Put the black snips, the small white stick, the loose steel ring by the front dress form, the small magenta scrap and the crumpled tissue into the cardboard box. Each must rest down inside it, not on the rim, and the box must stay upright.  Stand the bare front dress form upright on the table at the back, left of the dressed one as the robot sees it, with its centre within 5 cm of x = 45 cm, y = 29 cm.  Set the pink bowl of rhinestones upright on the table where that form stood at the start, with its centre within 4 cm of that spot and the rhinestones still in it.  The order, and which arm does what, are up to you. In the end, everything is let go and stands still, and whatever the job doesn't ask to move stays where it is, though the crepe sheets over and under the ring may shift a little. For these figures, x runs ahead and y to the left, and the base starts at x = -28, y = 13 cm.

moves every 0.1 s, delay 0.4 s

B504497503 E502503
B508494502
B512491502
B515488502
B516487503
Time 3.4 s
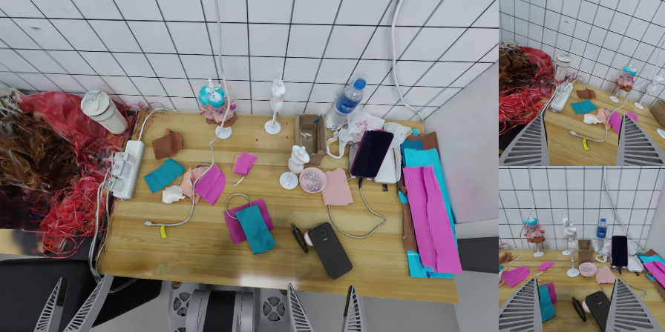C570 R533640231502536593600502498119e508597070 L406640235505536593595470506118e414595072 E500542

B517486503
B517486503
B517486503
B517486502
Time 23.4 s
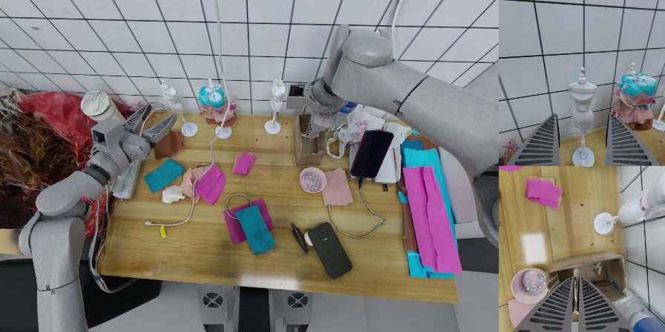C570 R543664334499600505520495598006e575569255 L431646346537533587592500461078e401626187 E500542

hold
hold
hold
hold
hold
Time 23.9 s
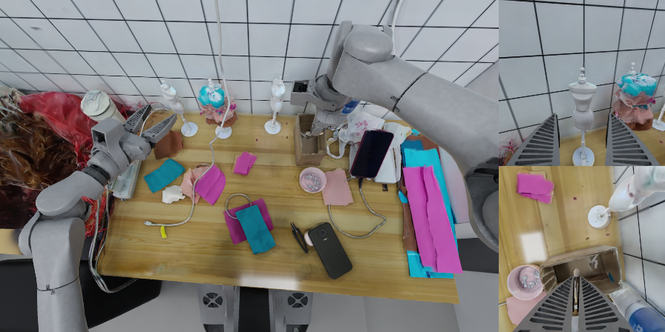C570 R545664336500600505523495597006e573570255 L431646346537533587592500461078e401626187 E500542

R501511502
R502522504
R500530503
R498533501
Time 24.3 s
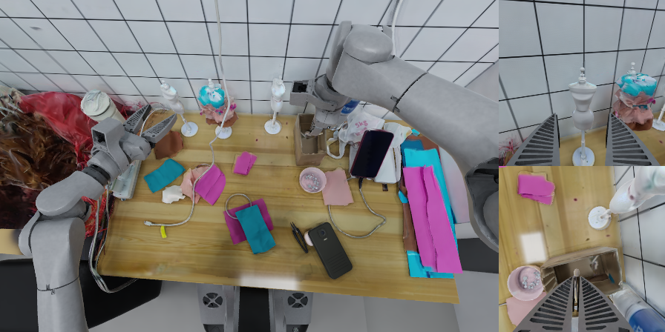C570 R545664336500600505523495597006e573570255 L431646346537533587592500461078e401626187 E500542

R498534499
R498534499
R498534499
R497534499
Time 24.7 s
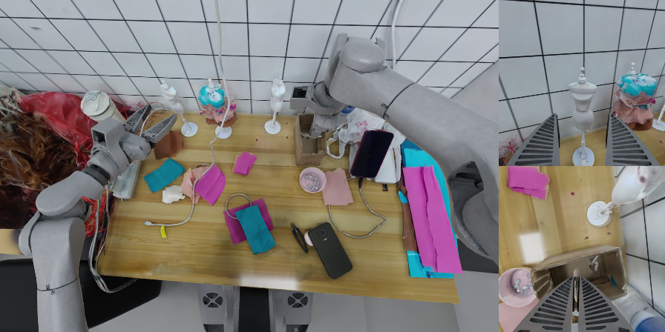C570 R546673337500600505524495597006e570575255 L431646346537533587592500461078e401626187 E500542

R497528499
R497522499
R497512500500499500514
R497505500500499500514
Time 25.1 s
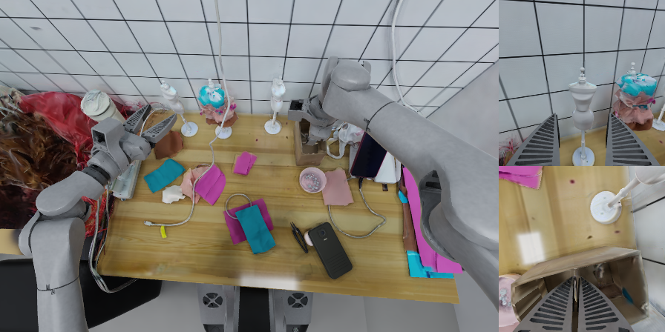C570 R546686337501600505524495597006e565583254 L431646346537533587592500461078e401626187 E500542

R498501501500499500509e501496502
Re502496502
R497493507
R497496504
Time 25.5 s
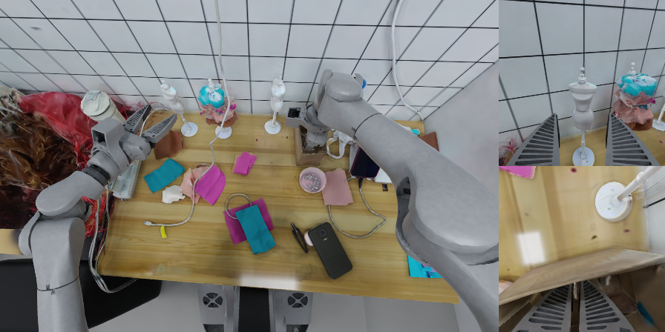C570 R546693336501600505523495597013e560587252 L431646346537533587592500461078e401626187 E500542

hold
hold
hold
hold
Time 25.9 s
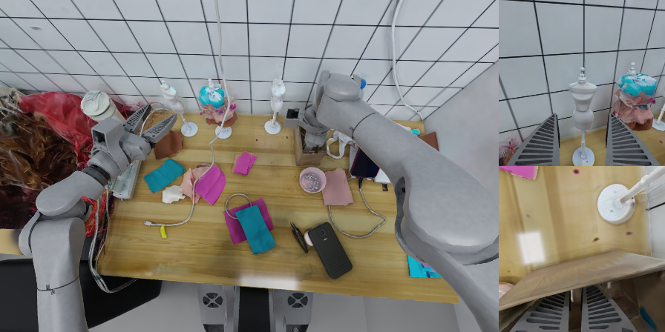C570 R545694336500600505522495597018e560587253 L431646346537533587592500461078e401626187 E500542

hold
hold
R500486500
R500472500
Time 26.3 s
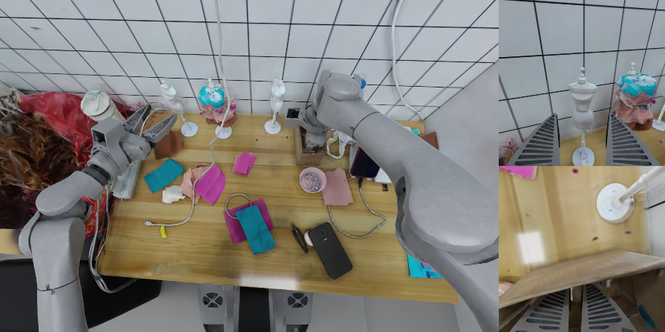C570 R545693336501600505522495597018e560586253 L431646346537533587592500461078e401626187 E500542

R503461502
R503458501
R503457501
R502457501
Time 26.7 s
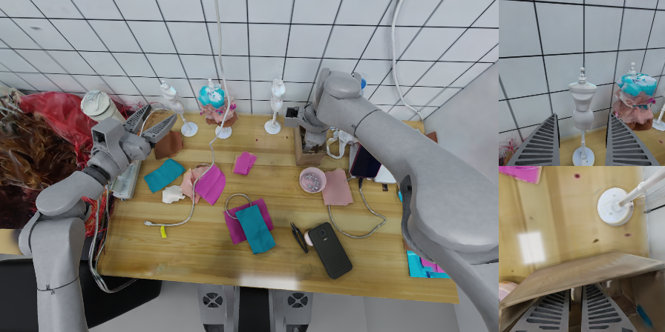C570 R544690336500600505522495597018e562584253 L431646346537533587592500461078e401626187 E500542

R500466494500500500506
R498475487500499500506
R494483466498498500518
R489486449497496500516
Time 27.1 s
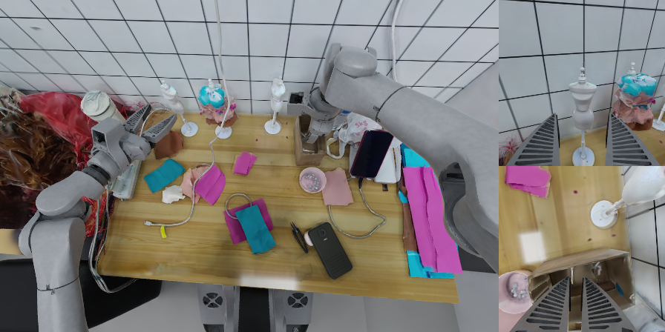C570 R545674336501600505522495597018e570573255 L431646346537533587592500461078e401626187 E500542

R489492439496494500524
R490497437497493501518
R491506437498491501522
R493512437499489500515e527499484
